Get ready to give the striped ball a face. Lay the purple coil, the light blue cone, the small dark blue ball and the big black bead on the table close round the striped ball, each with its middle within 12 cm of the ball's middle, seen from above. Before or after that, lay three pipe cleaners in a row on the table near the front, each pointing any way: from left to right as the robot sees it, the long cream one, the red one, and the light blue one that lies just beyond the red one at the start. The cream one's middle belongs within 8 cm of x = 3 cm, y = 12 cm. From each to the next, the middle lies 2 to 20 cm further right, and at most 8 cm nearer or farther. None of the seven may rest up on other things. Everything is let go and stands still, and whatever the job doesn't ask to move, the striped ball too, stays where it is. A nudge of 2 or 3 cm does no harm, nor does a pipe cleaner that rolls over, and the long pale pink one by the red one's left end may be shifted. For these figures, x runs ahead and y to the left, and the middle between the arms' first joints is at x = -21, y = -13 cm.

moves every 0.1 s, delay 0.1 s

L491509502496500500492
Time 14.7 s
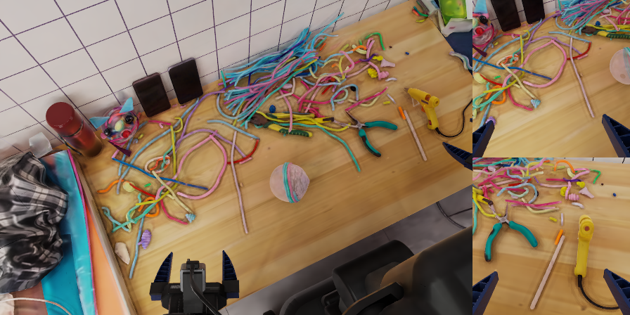C572 R642735344447557563578504562102e694667240 L481709268498558581600500502102e536684182

L482519504491501500493
L470532508485502501482e454481499
L461541510481502501485e442476504
L458547509478503501476
L456547511478503501483
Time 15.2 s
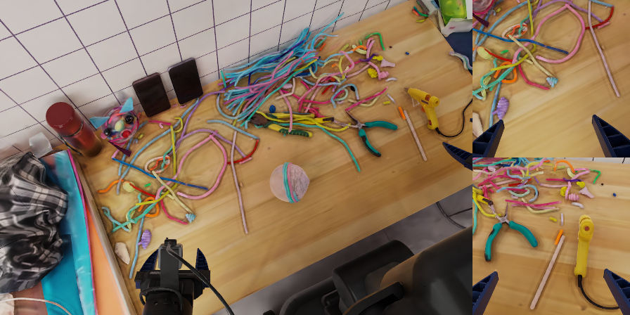C572 R642735344447557563578504562102e694667240 L467723270498576565600501501080e519678185

L456547512478502501476
L456547512478502501484e446482550
L459543512479502501474e454483556
L459539509480502502481
L472528509486502501489
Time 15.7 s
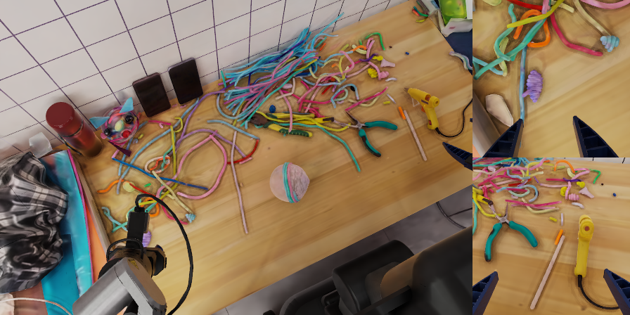C572 R642735344447557563578504562102e694667240 L444747274498595532600503497042e494671207

L483516508492501500500
L492507504496501500500
L499503502
hold
hold
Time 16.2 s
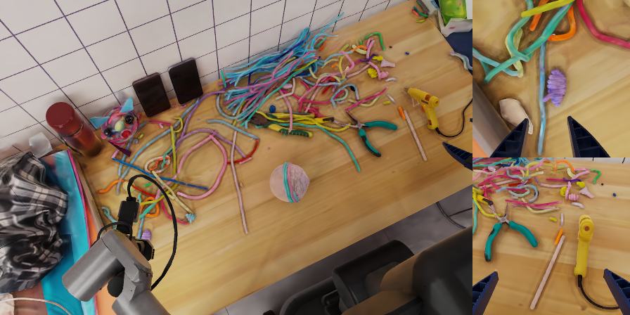C572 R642735344447557563578504562102e694667240 L438753277498598521600504495036e489671222

hold
L502502501501485500507
L503503503501471500507
L505504504502468500505
L505504505502468500500
L504504505502467500509
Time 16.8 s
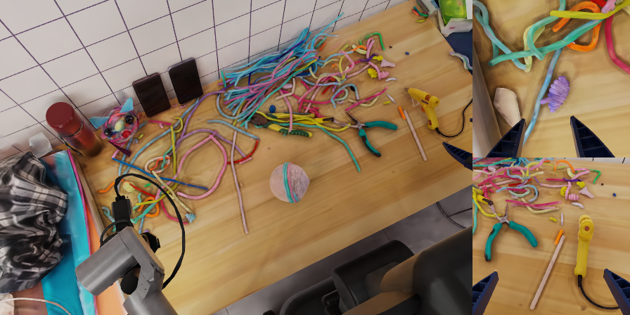C572 R642735344447557563578504562102e694667240 L439754278490597520594503534042e491674219

L504503505501467501509
L504503505501467501506e503505502
L505503505502468500500e502504504
L503503504502469501510
L504504505502468500510
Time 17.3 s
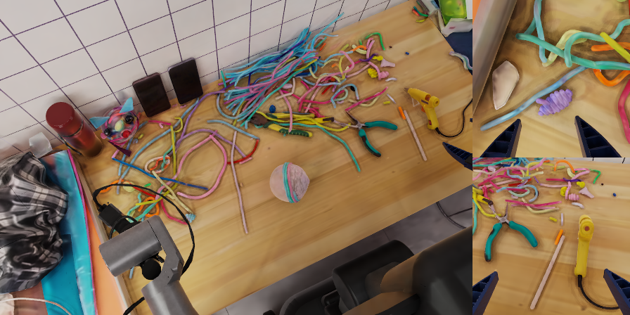C572 R642735344447557563578504562102e694667240 L440756279478597512556502583052e494678221

L504504506502467500506
L502503505502467500500
L501508506501477500500e503505517
L501512506501487500500
L499517504500495500500
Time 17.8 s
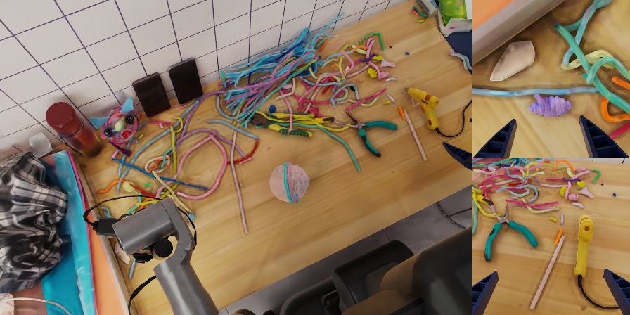C572 R642735344447557563578504562102e694667240 L442760282474597502508500600060e497682228

L497520502
L496518501
L496515500e507507511
L498509500e507507508
L500505502
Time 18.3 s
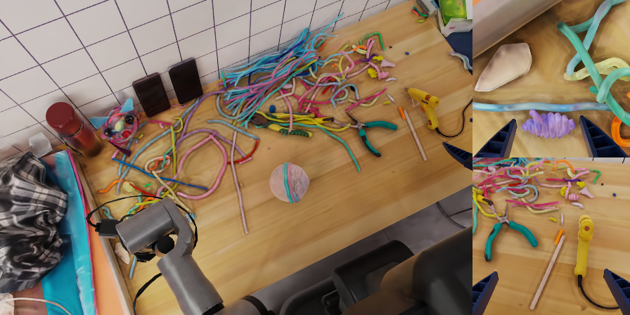C572 R642735344447557563578504562102e694667240 L440768282474597501506501600060e498684234

L498501502
hold
hold
hold
hold
L500500500500499500460
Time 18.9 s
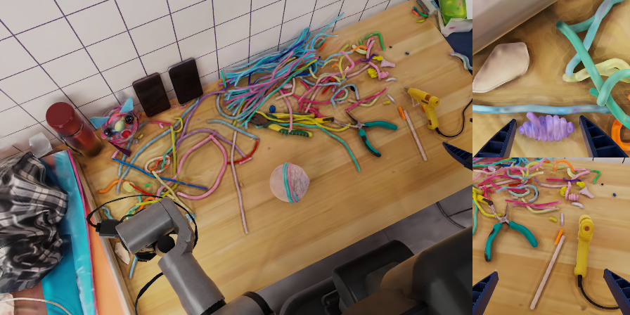C572 R642735344447557563578504562102e694667240 L440769282474597501505500600060e499685235

L500500500500500500460
L500500500500500500460
L500500499500500500460
L500500499500500500460
hold
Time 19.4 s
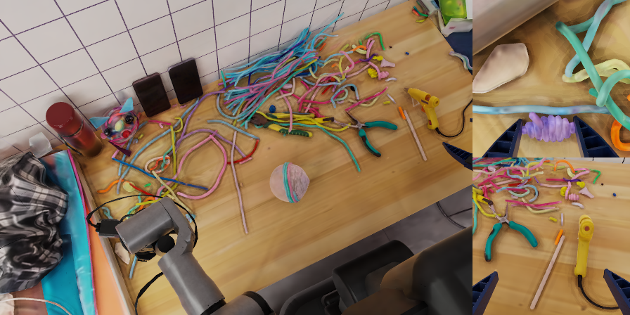C572 R642735344447557563578504562102e694667240 L440769282474597501505500600048e499685234

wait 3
L503489500
L506478500
L506468501501509501490
L507465501501518501490
L524475505501525501490
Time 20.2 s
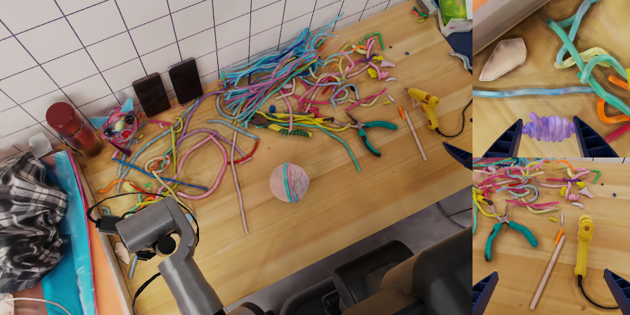C572 R642735344447557563578504562102e694667240 L443759283475597504514499599048e499684229

L543486511501528501490
L558497513501531501490
L561500514501533501490e502494471
L564502515501534501490e498490476
L563502515501535502490
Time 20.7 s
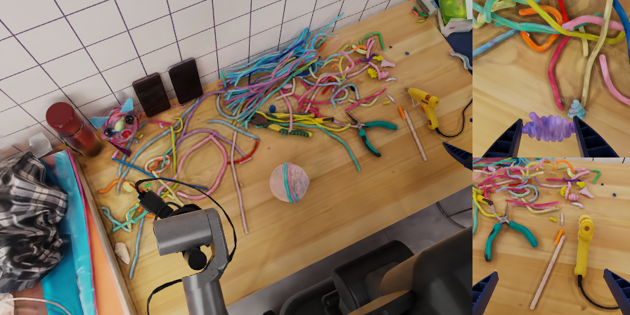C572 R642735344447557563578504562102e694667240 L466753290479596520562497578048e500683215

L564503516501535501490
L563502516501535501490
L563502516501534501490e494495503
L564502516501534501490e493496509
L561503517501534501490
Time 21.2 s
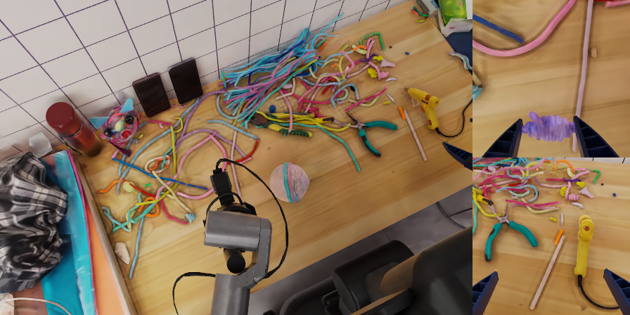C572 R642735344447557563578504562102e694667240 L498754298493595531596498527048e499681213

L560504518502532501490
L543516517502530501490
L526527514502529500490
L509528508500517501490
L504522506500508500490
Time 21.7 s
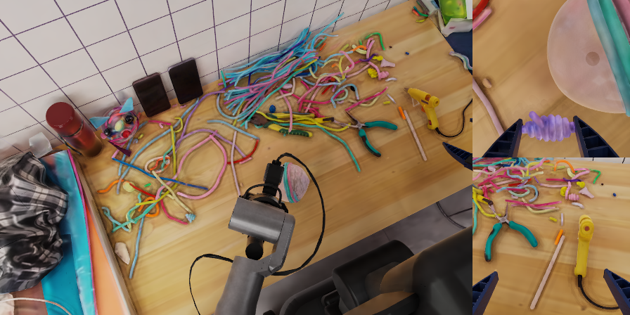C572 R642735344447557563578504562102e694667240 L519761305509594534597500474048e499683220

L503516505500503500490
L501513504
L502507503
L501503501
hold
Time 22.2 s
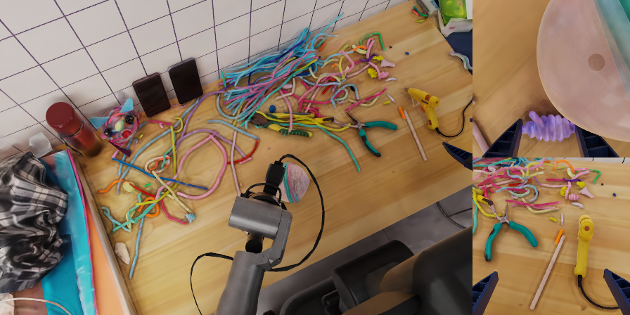C572 R642735344447557563578504562102e694667240 L520768307510594533595500470048e500685223

hold
hold
L500501500500501500514
L500500501500501500513
L500500501500500500511
hold
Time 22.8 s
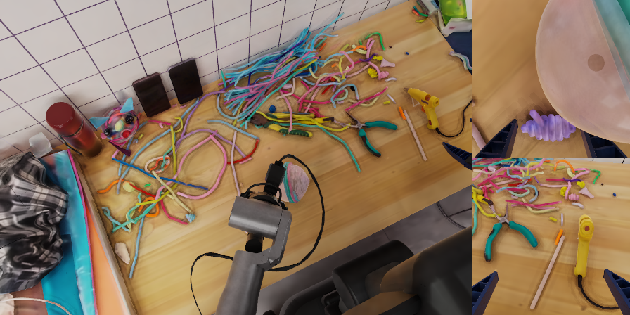C572 R642735344447557563578504562102e694667240 L520768308511594533595500469058e500685223

hold
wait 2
L499489496
L498477492
L491468491499489500500
L485466491497477499500
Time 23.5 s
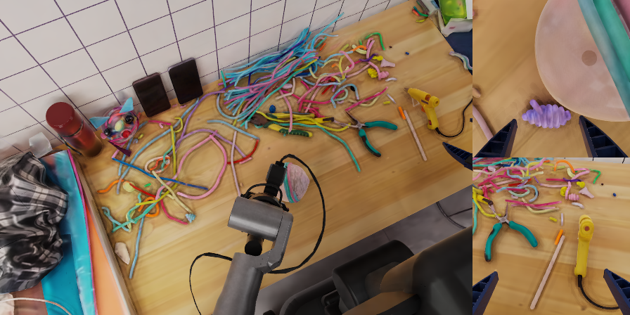C572 R642735344447557563578504562102e694667240 L520762305510594532596499473059e498683221

L465476497497473500492
L447488502498473500492
L436495502497470500484
L434496503496468499488
L434496505496467499483e489491518
